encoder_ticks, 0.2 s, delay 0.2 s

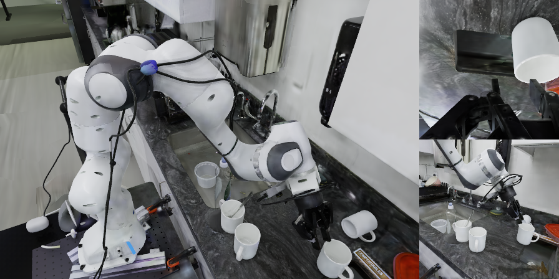R joints -29 7 -4 -129 -57 148 95, 482 -378 283, 7 -59 -81, 99 13 -1, 36. Camera 17 -608 949, 36 71 -61, 89 -45 1
1717,2133,2005,583,1401,3731,3127,36

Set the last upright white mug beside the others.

1706,2147,2023,597,1405,3740,3117,36
